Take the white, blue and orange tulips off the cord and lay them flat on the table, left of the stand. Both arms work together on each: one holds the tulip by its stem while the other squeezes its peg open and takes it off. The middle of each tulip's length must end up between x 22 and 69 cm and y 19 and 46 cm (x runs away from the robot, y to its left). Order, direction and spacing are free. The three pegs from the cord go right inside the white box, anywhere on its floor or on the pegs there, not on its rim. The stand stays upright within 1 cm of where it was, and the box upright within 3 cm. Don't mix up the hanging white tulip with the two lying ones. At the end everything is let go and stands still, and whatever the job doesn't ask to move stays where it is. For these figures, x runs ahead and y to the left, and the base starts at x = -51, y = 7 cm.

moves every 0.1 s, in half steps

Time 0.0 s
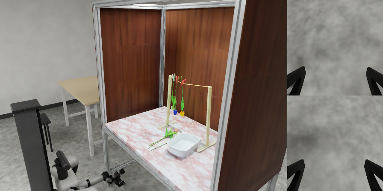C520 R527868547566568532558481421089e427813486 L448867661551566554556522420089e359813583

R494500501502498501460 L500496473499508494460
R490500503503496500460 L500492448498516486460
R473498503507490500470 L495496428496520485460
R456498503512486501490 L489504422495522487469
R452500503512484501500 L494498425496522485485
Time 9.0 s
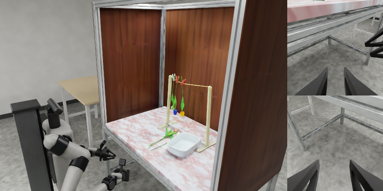C520 R468751555519538590598500479044e404715443 L447741582597514481481500402023e314718572

R500456500e500456500 L499456502e500454500
R500456500e500456500 L499456502e500456500
R499456502e500456500 L500456503e501456498
R499456502e497456500 L499456502e501456498
R498468499e497466500 L499468502e500466500
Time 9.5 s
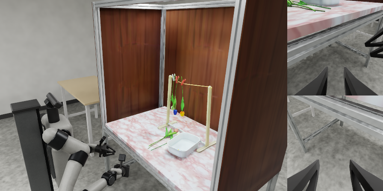C520 R468742555519538590598500479044e404707443 L447732582597514481481500402023e314710572

R500482500e498480499 L500482500e500480500
R500494500e500492500 L500494500e501492498
R497496500e497494500 Le501494498
R497496500e497496500 L500496503e500494500
Re499496502 Le500494500
R500496500
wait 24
R500482500e499484502 L498484499e498484499
R499468502e499470502 L498470499e498468499
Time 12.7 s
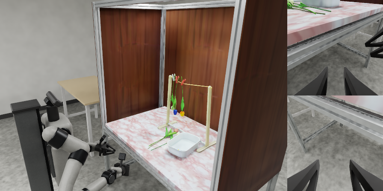C520 R468740555519538590598500479044e404704443 L447730582597514481481500402023e315708572

R499458502e500458500 L498460499e498458499
R499454502e500456500 L500456500e498456499
R500454500e500456500 L498456499e498456499
R497456500e500456500 L498456499e498454499
R497456500e500454500 L498456499e498454499
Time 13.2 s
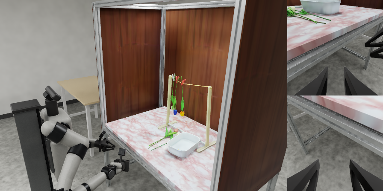C520 R468731555519538590598499479044e404696443 L447721582597514481481500402023e315699572

R500456500e500454500 L500458500e498454499
R500456500e500456500 L498458499e498454499
R499456502e500456500 L497458500e498456499
R499456502e500456500 L499458502e498456499
R500456500e500454500 L500458500e498454499
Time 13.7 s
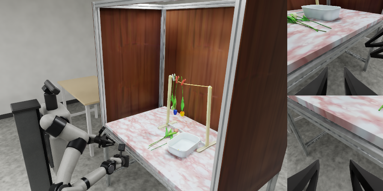C520 R468722555519538590598499479044e404687443 L447712582597514481481500402023e315691572

R500456500e498454499 L498458499e500454497
R500456500e498454499 L498458499e498454499
R498456499e498456499 L498460499e498456499
R498458499e498456499 L498460499e498456499
R499458502e500456500 L498458499e498456499
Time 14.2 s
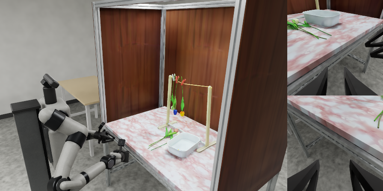C520 R468714555519538590598499479044e404678443 L447704582597514481481500402023e315682572

R500456500e500454500 L499458502e498454499
R500456500e500454500 L498458499e498454499
R500456500e500454500 L498458499e500454497
R500458500e500456500 L498458499e498456499
R500456500e500456500 L498460499e498456499
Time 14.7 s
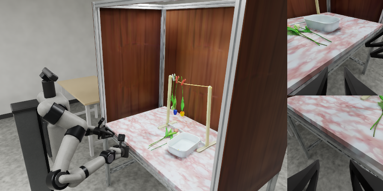C520 R468705555519538590598499479044e404669443 L447695582597514481481500402023e315673572

R497458500e500456500 L498460499e498456499
R497458500e500454500 L498458499e500454497
R500456500e500454500 L498458499e500454497
R501456498e500456500 L498458499e498454499
R500458500e500458500 L498460499e498458499
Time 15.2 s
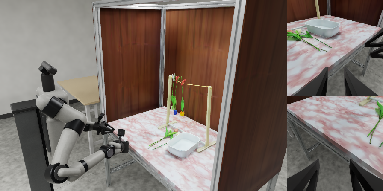C520 R468696555519538590598499479044e404661443 L447686582597514481481500402023e315665572

R499472502e500472500 L498474499e498472499
R500486500e500484500 L498488499e498484499
R500496500e500494500 Le498494499
Re499496502 Le500496497
Re499496502 Le498496499
hold
hold
hold
hold
hold
hold
hold
hold
hold
hold
hold
R500496500
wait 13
B505498502
B509496502
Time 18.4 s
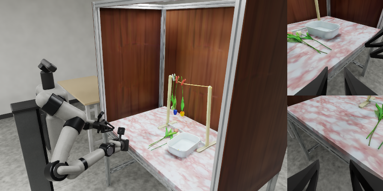C520 R468694555519538590598499479044e405658443 L447684582597514481481500402023e315662572

B514494503
L500496500 B517492502
L500496500 B518492503
B518492503
B518492503
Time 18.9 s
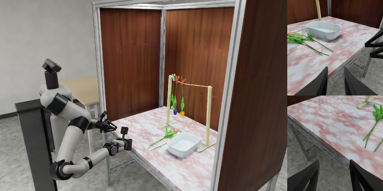C520 R473694557519538591598499480044e410658445 L452684584597514481481500402023e320662573

B517492503
B517491502
B517491502
B518492503
B518492503
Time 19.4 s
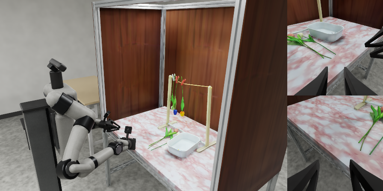C520 R479694559518538591598499480044e417658446 L458684586597514482482500402023e325662574

B518492503
B518492503
B518492503
B518492503
B517491503
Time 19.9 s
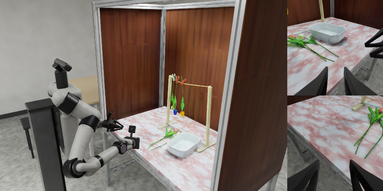C520 R484694561518538591598499481044e423658448 L463684588598514483483500402023e331662575

B517491502
B517491502
B518492503
B518492503
B518492503
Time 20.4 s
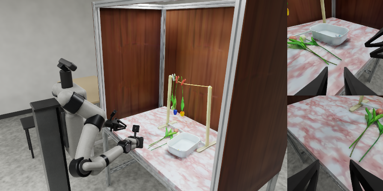C520 R490694563517538591598499482044e430658450 L469684589598514484483500401023e336662576

B518492503
B518492503
B517492502
B517492502
B517491503
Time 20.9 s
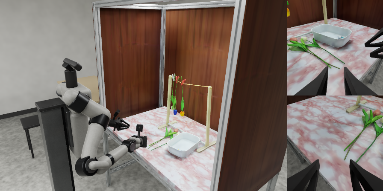C520 R496694565516538591598499483044e436658451 L474684591598514484484500401023e342662577

B518491503
B518491503
B518492503
B518492502
B518492503
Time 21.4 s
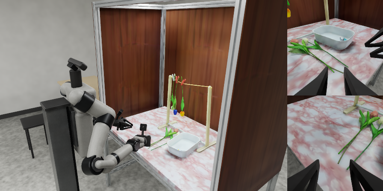C520 R502694567516538591599499483044e443658453 L480684593598514485485500401023e348662578

B517492503
B517492503
B517492503
B518492502
B518491502
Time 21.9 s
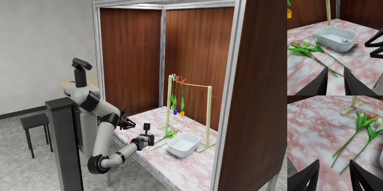C520 R507694569515538591599499484044e449658455 L485684595598514486485500401023e353662579

B518491503
B518491503
B518492503
B517492503
B517492502
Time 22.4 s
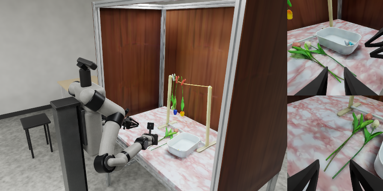C520 R513694572514538591599499485044e456658457 L491684597598514486486500401023e359662580

B517492502
B518492503
B518492503
B518491503
B518491503
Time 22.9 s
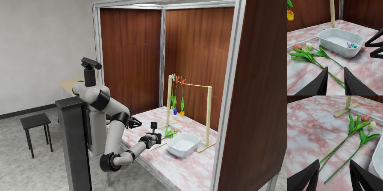C520 R518694574514538591599499485044e462658458 L496684600598514487487500401023e364662581

B517491503
B517492503
B517492502
B518492502
B518492503
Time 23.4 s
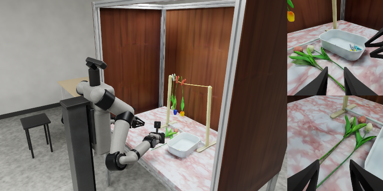C520 R524694576513538592599499486044e468658460 L501684602598514488488500401023e370662582

B518492503
B518491503
B517491503
B517491502
B517492502
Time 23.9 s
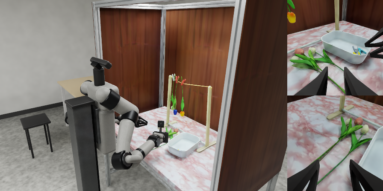C520 R530694578512538592599499487044e475658462 L507684604598514488488500401023e376662584

B518492503
B518492503
B518492503
B518492503
B518492503
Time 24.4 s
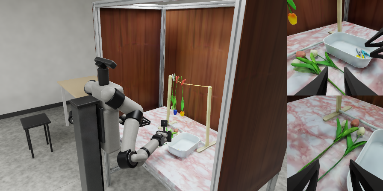C520 R535694581512538592599499487044e481658464 L512684606598514489489500401023e381662585

B517491503
B517491503
B517491502
B518492502
B518492503
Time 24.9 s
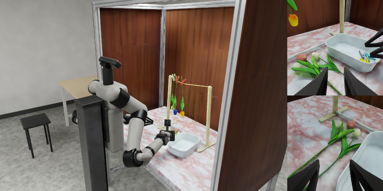C520 R541694583511538592599499488044e488658466 L518684608599514490490500401023e387662586

B518492503
B518492503
B517492503
B517491502
B517491502
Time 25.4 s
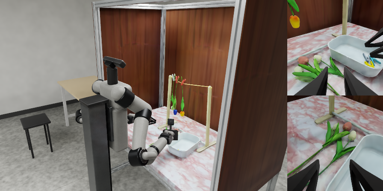C520 R546694586511538592599499489044e494658468 L523684611599514490490500400023e392662588

B518491503
B518492503
B518492503
B518492503
B517492503
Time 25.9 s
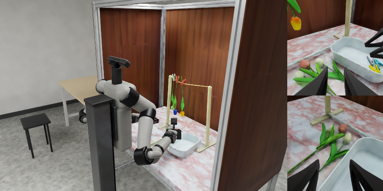C520 R552694588510538592599499490044e500658471 L528684613599514491491500400023e398662589

B517491502
B517491503
B518491503
B513494502
B509496501
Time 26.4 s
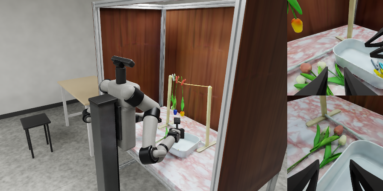C520 R557694591509538592600499490044e506658472 L533684615599514492492500400023e403662590

hold
hold
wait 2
R503474505497496500500 L501494501500498500505
R507448514493492499500 L503492503
R513408528491484495500 L511478515499496492500
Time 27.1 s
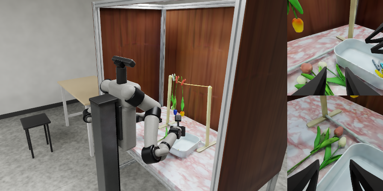C520 R558688592506541591600501493044e513654473 L534684616599514492492500400027e404662591

R516386533488478495500e720326483 L519462524501492487500e513498519
R523380531482474490500e717284508 L528446535500488482500e521502524
R523376531482474490500e649314530 L531440538502488480500
R529374531484478488500 L531440541502488480500
R525376532485478492500 L532438539499488480500
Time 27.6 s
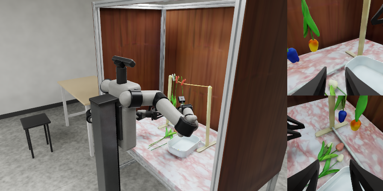C520 R562660600490553584599497514044e550619477 L540672624600500502502501400027e409664593

R519378533486478495500 L532436542500488479500
R524372537488478495500 L532436542500486479500
R519368538488478495500 L531436541500486479500e539508519
R519368538490478494500e537438567 L532436539502488480500e542506521
R521366540490478494500 L531434538503488481500
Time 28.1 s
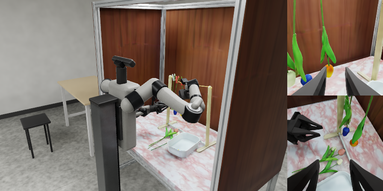C520 R567632608474564572594500533044e559607490 L547658633598483512513500401027e418667595

R522368538490480494500 L530432532500488482500
R520372544493480493500 L531430519500490484500
R517378547491478495500 L529428515503490487500
R528396562494480495500 L530426511503490487500
R537408576498482496500 L530426511502490489500e540496524
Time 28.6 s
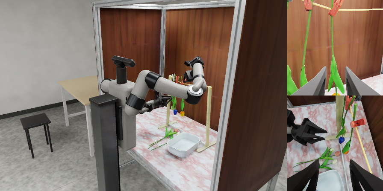C520 R575606619465571561587501549044e563592510 L554643638594472521522499402027e428669597

R530434572501486499500 L525434508502492491500e533492526
R521452561501488499500 L520444507504494493500
R513466546501490499500 L514460505502496494500
R511474536501494499500 L513468501501498493500
R506482524 L507476504
